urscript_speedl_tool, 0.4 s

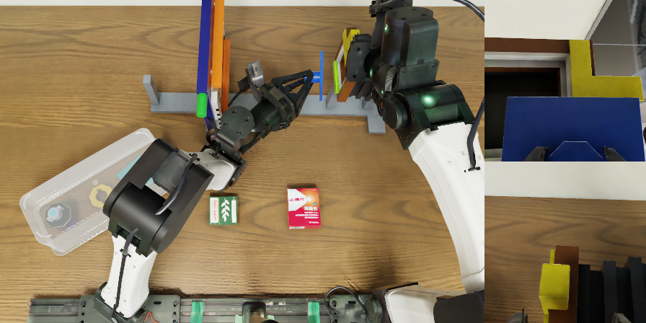R 219 591 424, -1 57 82, 100 -1 2, 34. L 132 690 408, 75 -16 64, -17 -99 -5, 20. Camera 890, 1 94 33, 100 -1 0

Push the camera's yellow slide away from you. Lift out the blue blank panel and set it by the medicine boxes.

speedl(in_tool([0.000, 0.000, 0.000, 0.00, 0.00, 0.00]), a=5) # right
rq_move(164) # right
speedl(in_tool([-0.105, 0.027, -0.093, 0.05, -0.28, 0.36]), a=5) # left
rq_move(237) # left
